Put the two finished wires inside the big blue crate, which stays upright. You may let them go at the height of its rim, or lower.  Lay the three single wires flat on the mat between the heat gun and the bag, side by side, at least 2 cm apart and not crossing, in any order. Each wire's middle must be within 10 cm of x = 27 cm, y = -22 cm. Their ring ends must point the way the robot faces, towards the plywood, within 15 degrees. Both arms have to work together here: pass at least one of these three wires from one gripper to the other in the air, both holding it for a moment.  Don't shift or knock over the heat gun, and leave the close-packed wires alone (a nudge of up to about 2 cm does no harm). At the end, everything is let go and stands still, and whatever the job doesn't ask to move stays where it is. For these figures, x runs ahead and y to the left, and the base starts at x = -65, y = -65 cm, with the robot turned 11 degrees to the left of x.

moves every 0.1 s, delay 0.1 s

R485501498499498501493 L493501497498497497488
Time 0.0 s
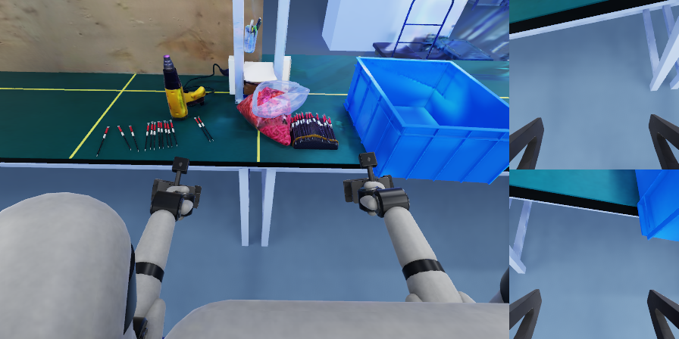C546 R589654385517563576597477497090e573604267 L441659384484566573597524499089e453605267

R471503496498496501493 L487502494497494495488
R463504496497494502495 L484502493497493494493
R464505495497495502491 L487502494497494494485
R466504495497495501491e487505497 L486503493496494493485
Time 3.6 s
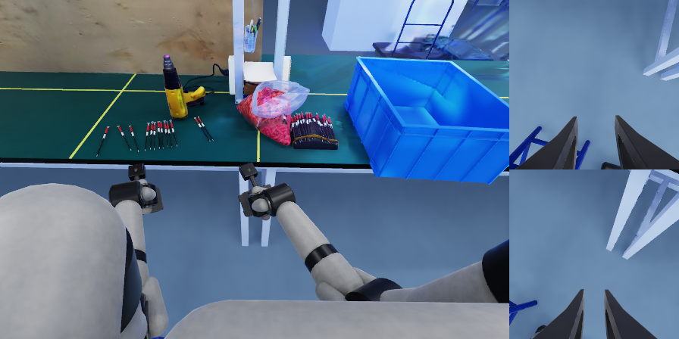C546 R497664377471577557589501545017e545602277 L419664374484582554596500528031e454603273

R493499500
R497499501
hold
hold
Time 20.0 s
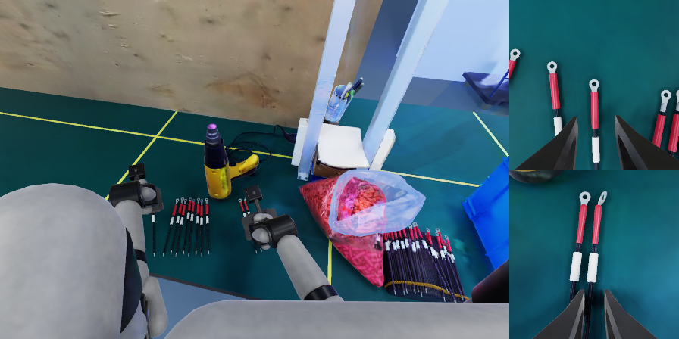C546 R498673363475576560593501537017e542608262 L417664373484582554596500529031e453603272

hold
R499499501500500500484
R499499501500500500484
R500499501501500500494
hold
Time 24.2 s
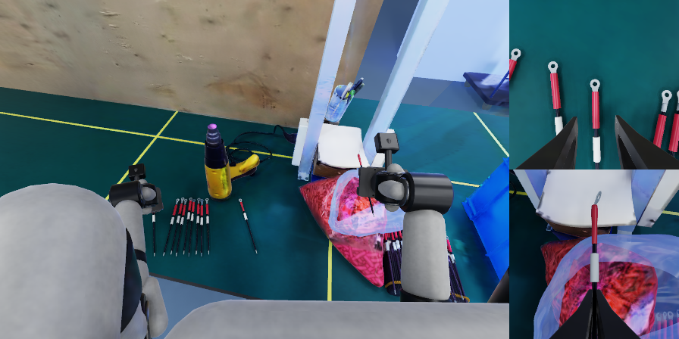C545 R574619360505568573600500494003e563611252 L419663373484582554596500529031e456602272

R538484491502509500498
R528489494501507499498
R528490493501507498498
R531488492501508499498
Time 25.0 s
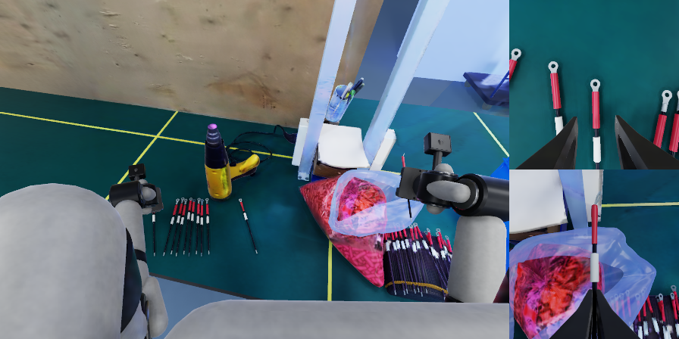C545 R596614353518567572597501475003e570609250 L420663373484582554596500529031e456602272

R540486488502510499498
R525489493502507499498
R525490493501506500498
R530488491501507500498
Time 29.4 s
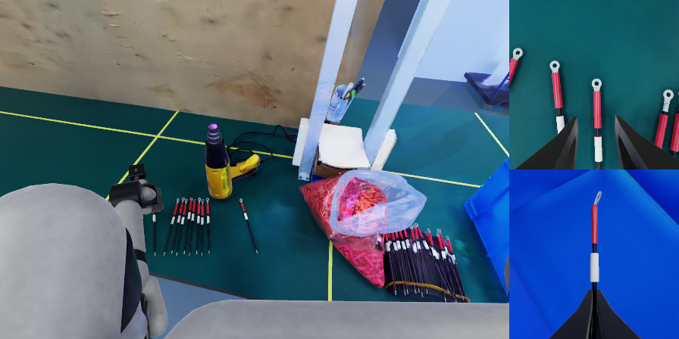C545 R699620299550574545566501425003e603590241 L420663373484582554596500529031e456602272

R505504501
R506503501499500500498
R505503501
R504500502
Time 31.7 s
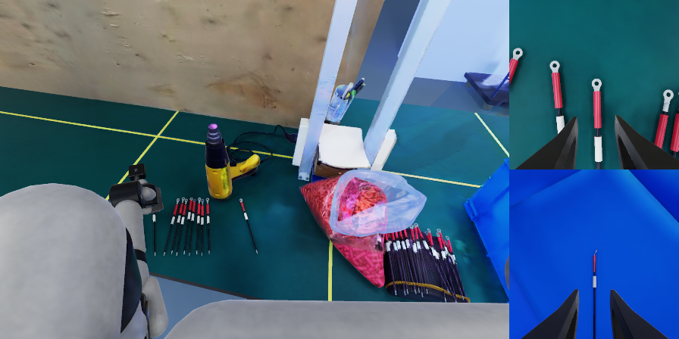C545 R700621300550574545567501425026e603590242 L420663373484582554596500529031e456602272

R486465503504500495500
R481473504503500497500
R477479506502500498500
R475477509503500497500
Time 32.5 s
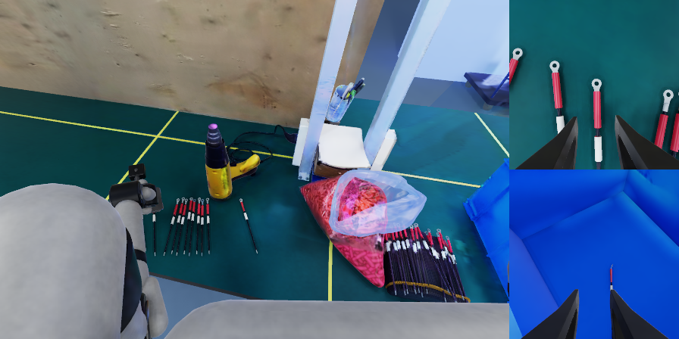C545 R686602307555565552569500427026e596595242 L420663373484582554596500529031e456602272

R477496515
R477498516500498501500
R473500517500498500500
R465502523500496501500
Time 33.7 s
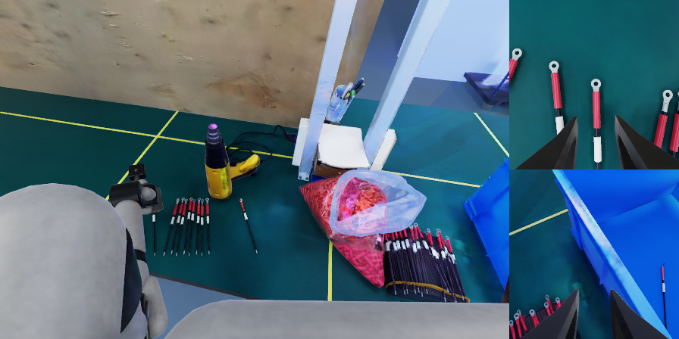C545 R656601328549564558576501435026e584603251 L420663373484582554596500529031e456602272

R476501512
R477501511500497500500
R472503513499496500500
R464505517499495500500
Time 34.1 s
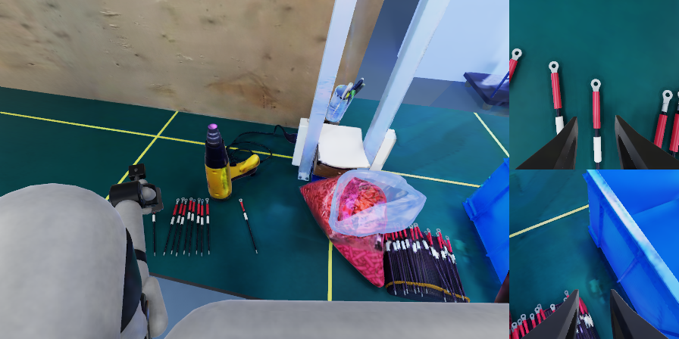C545 R645601335546564562580501439026e579605254 L420663373484582554596500529031e456602272

R476505508
R476506507499496500500
R471507509498493500500
R464509513498491501500
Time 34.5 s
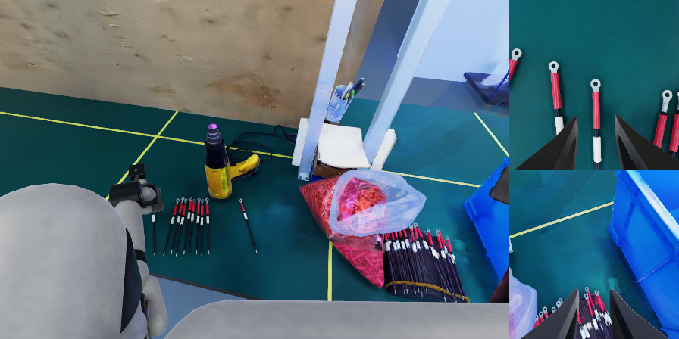C545 R634603340541564564584501446026e575606255 L420663373484582554596500529031e456602272

R477505507499495500500e490504500
R476507506499495500500e489504499
R468509509499493501500
R461511512499491502500
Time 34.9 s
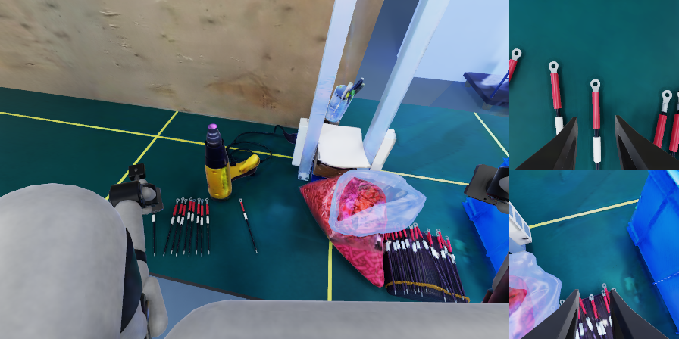C545 R622606345535565568589500454026e572608254 L420663373484582554596500529031e456602272

R476507506499495500500
R478507505499495500500
R472507508499494499500
R465508511499492499500
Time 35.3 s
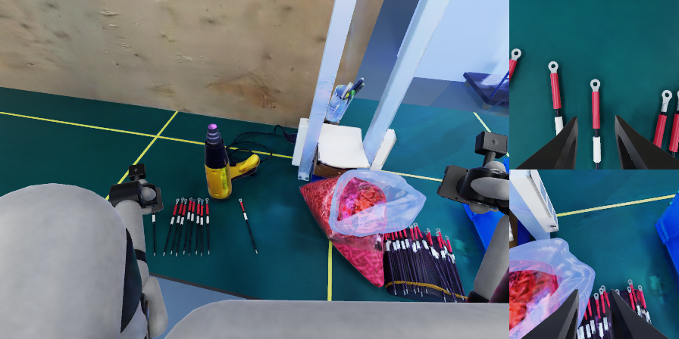C545 R611609348528566570593501462026e570609252 L420663373484582554596500529031e456602272

R476505506500494500500
R478505506500494500500
R472506508499493499500
R464509511499492499500
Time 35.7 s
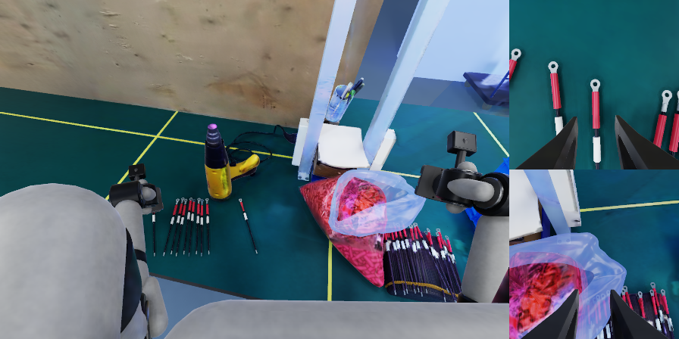C545 R599612353519566572596502473026e571609251 L420663373484582554596500529031e456602272

R479506506500495499500
R479507506499495499500
R473508508499494499500e493501502
R464510511499492500500e491502503
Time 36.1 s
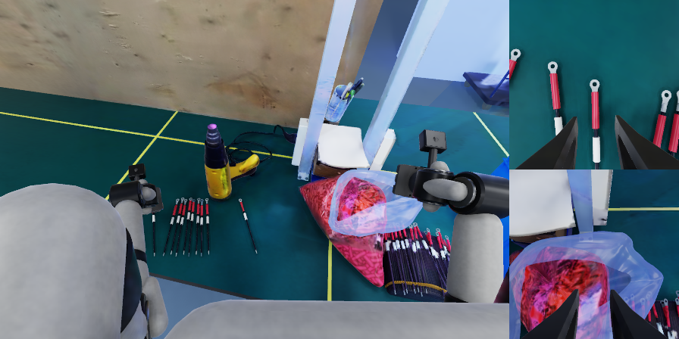C545 R589614356514567573598499481026e570609251 L420663373484582554596500529031e456602272

R477506508500494501500
R476508508500494501500
R472510509499493500500
R464512510499491500500
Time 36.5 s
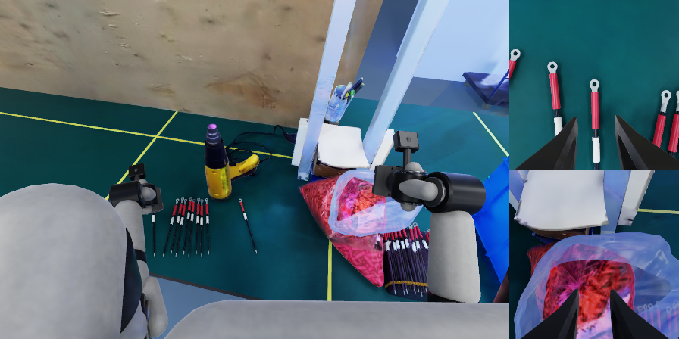C545 R576618360505567574600502492026e569610251 L420663373484582554596500529031e456602272

R480506507500495499500e495500503
R480507506499495499500e492501503
R470511506499493501500
R461514507499491501500
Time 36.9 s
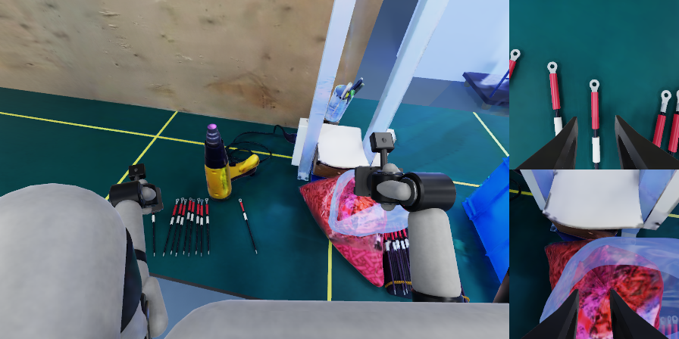C545 R566621363499568574600501501026e568610252 L420663373484582554596500529031e456602272

R477509505499495500500
R479509505499496499500
R474512505499495499500
R465516505498493499500
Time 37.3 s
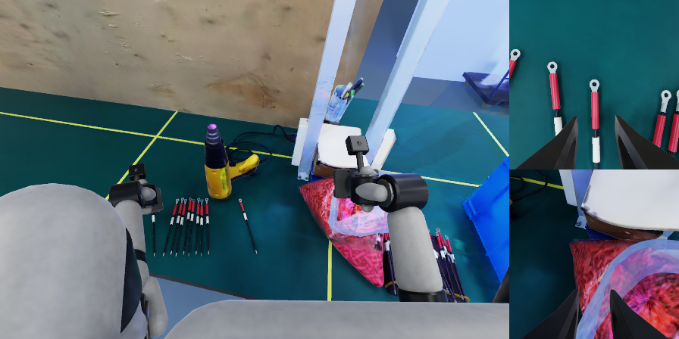C545 R554626365492568573600502510026e566609254 L420663373484582554596500529031e456602272

R480511503498497498500e489501504
R480509504499497498500e487501504 L500500499
R470513503498495501500 L501501497
R462520501497492501500 L502501495
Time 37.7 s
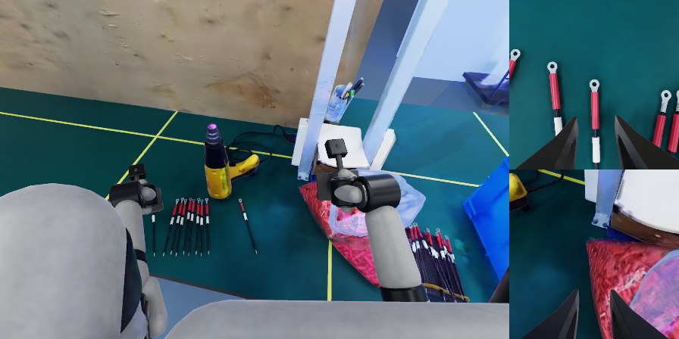C545 R544632366489570570599500516026e564609255 L420663373484582554596500529031e456602272

R478512502499495500500 L502500497
R478509503500496500500 L502504494
R472513503499495500500e488500504 L502504493
R464519501498493500505e485500506 L503503492
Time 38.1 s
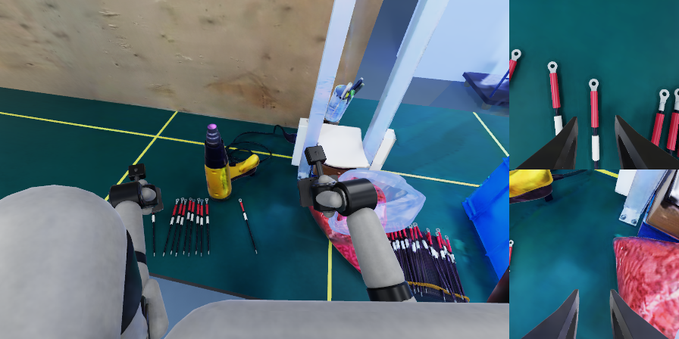C545 R534638367484572568597499523026e562609257 L420663372484582555596500528031e456603271

R475512501498495500505 L503503494
R476512501498496500500 L502504494
R472512503499495500500 L502504494
R465516502499493500500 L503504494
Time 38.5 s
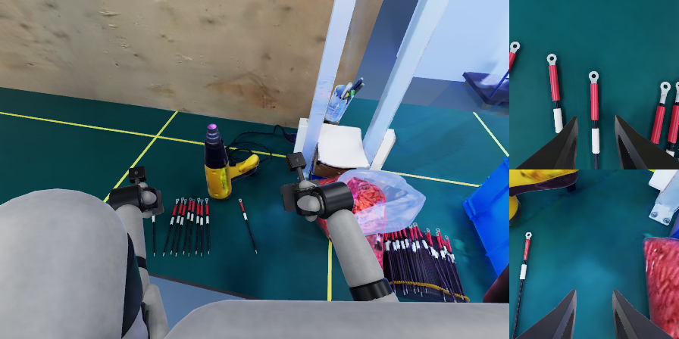C545 R523644367479573565595500530030e558609259 L420663370484582555596500528031e457603269

R477511502499496499500 L502503495
R477510503499496499500 L502503495
R471511504499495500500 L503503496
R465516502498493500500e484496511 L503504495
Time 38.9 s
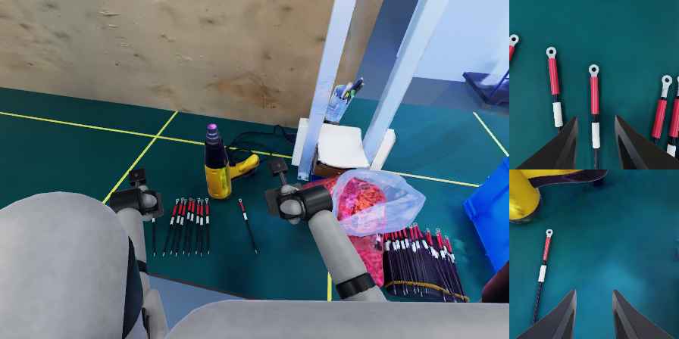C545 R513650367475575561593500537030e555608262 L421664368484582555596500528031e457604267

R476510502499495500500e487497507 L502504496
R475510503499495501500 L502504497
R472513504499495500500 L502503499
R470516501499494500500 L502504498
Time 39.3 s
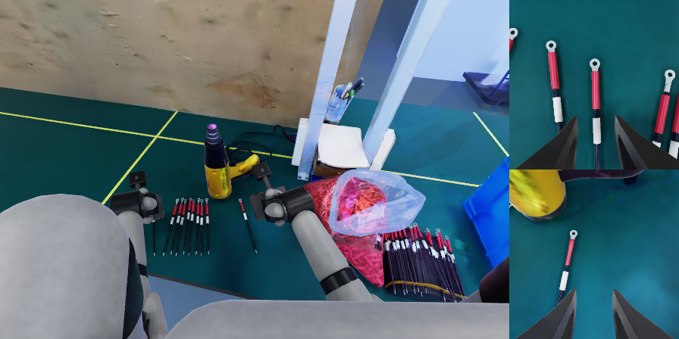C545 R503657368471577558590501544030e551606266 L421665367484582555596500529031e457605267

R475511501499495500500 L502504498
R486511503 L502505498
R491510503 L502505498
R495510501 L502505497
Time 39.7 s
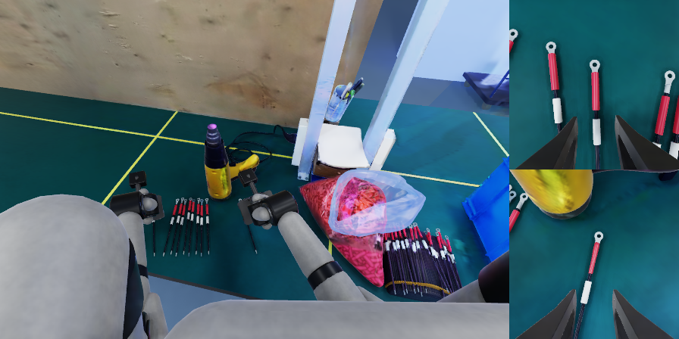C545 R496662368469577556588501548030e548605269 L421666368483582555596500529031e457605266

R497510500 L502505498
R498508501 L502505498
R499507502 L502504498
R499506502 L503503498
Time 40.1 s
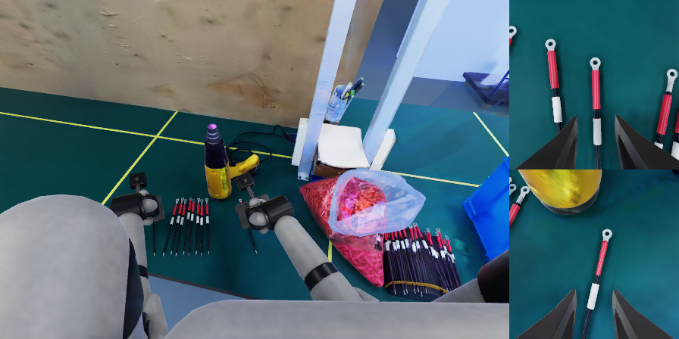C545 R495666368468577555588501548030e546604270 L421666367483582555596500529031e457605266

R500506502 L503504498
R500505502 L502503499
R500503502 L501502499
R501500503
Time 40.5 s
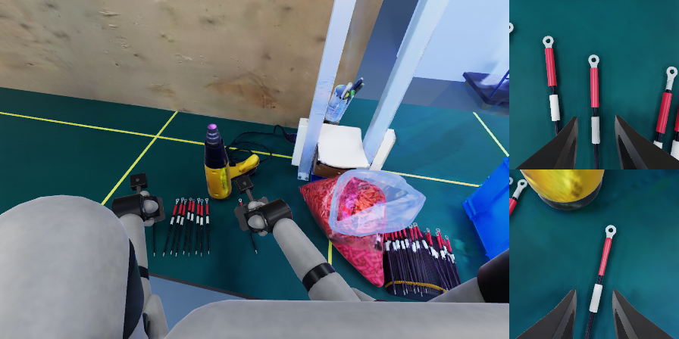C545 R494668368468577555587501548030e546604270 L421667367484582555596500529031e458605266

R501498503
R502498503
R501499502
R501499502
R501499502
R501499501
hold
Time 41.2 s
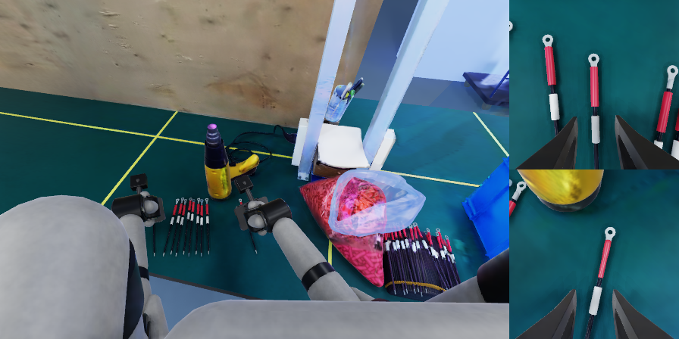C545 R494668368468577555588501548030e546604271 L421667367484582555596500529031e458605266

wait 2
R501502500500498500500
R501505500
R500506500
R500508498
R499506498
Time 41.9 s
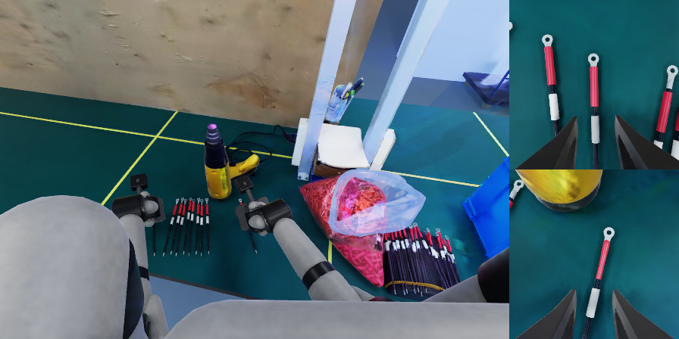C545 R495670369468577555587501549030e546604271 L421667367484582555596500529031e458605266

R500505499
R499503500
R499503500
R498502500
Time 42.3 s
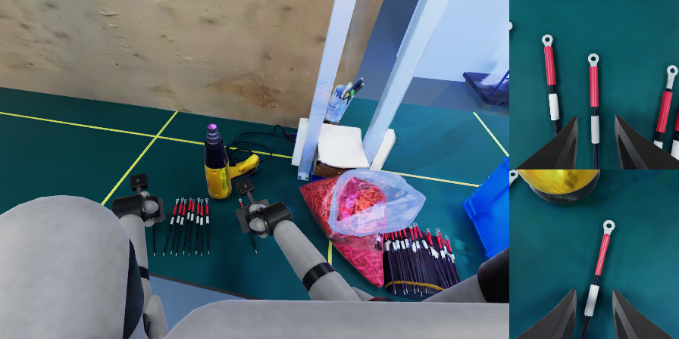C545 R495672368468577555587501549030e546604271 L421667367484582555596500529031e458605266

R498502500
R498502500
R499502500
R499503500
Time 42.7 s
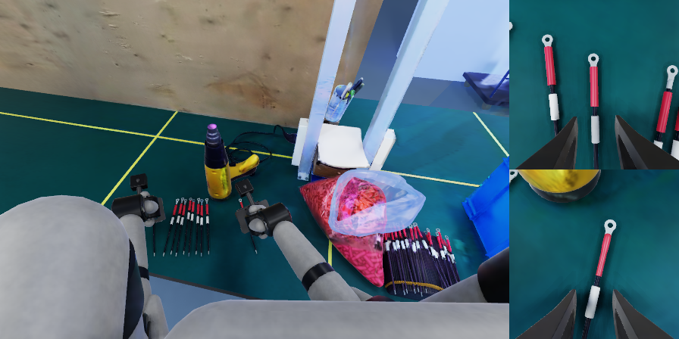C545 R495672369468577556587501549030e545604271 L421667367484582555596500529031e458605266

R499503499
R500500500
R500500500500500500500
hold
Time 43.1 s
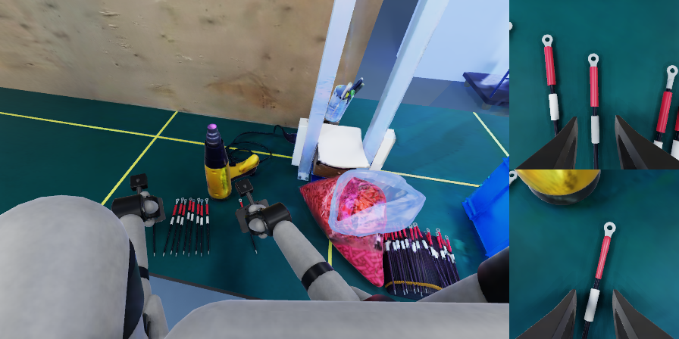C545 R495672369468577556587501549030e545603272 L421667367484582555596500529031e458605266

hold
R500500500500500500470
R500500500500500500470
R500500500500500500483
R500501499500500500494
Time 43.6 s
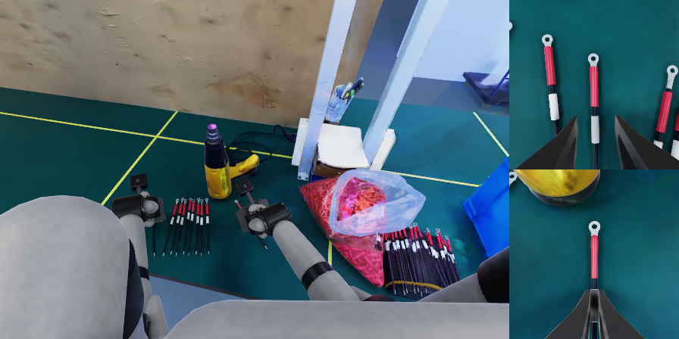C545 R495672369468576556587501549007e545603272 L421667367484582555596500529031e458605266

R500501499500500500494
R500500500500500500494
R500494500
R500489499
R502477501
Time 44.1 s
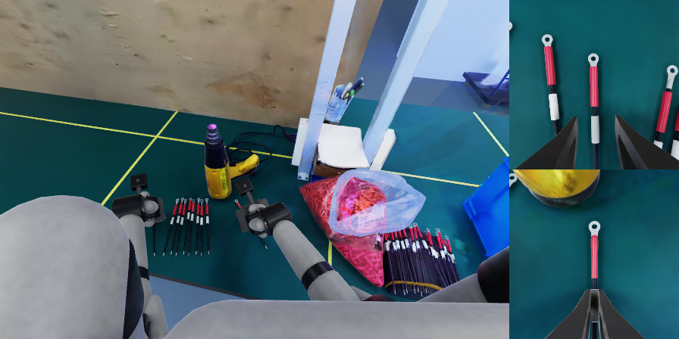C545 R496670370469576557587500548007e546604271 L421667367484582555596500529031e458605266

R504472499
R502482498
R499495497
R497503494
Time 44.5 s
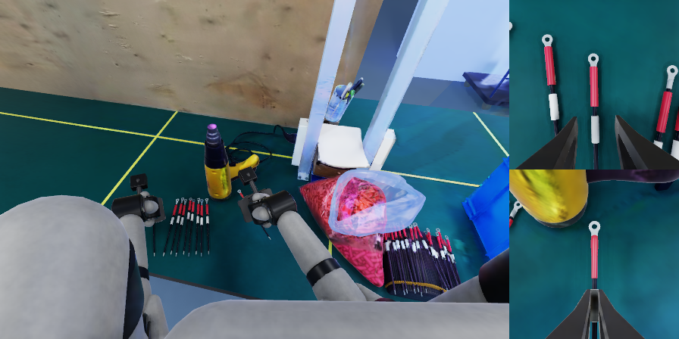C545 R497662371469575558588499548007e547604271 L421667367484582555596500529031e458605266

R497503494
R497502494
R497502495
R498502497
hold
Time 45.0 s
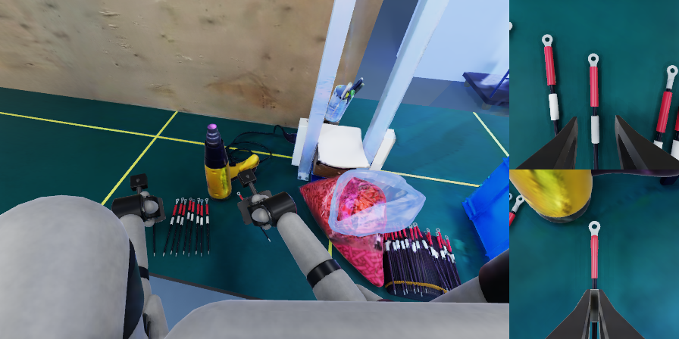C545 R497663370469576557587500549007e548604270 L421667367484582555596500529031e458605266

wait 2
L500501498
L500503495
L500502496
L500502498
L499500502
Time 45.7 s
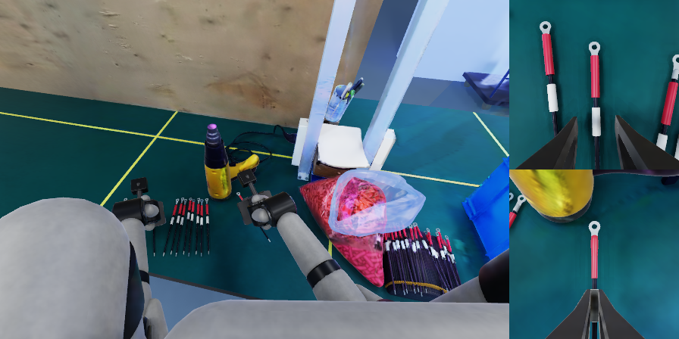C545 R497663370468576557587500549007e548604270 L422669365484583554596500529031e458605265

L499501502
L499502502
L500502502
L500501502
